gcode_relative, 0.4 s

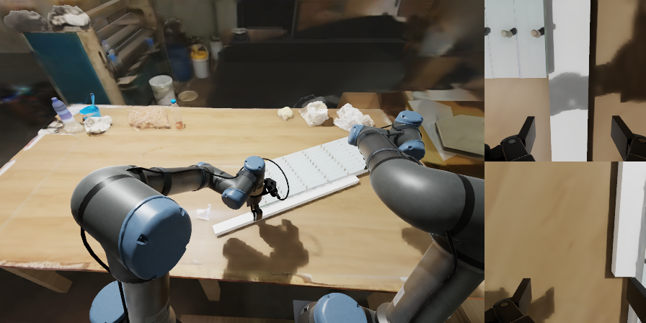R 547 -608 165, -1 -1 -100, 90 43 -1, 88. L 400 -69 59, -1 0 -100, -91 -42 1, 72. Camera -117 -63 913, 70 5 -71, 6 -100 -1

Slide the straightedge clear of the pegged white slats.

T1 G91 G1 X0.0 Y0.0 Z0.0 A0.0 B0.0 C0.0 S87.2
T2 G91 G1 X1.8 Y3.0 Z-2.1 A0.0 B0.0 C0.0 S72.0
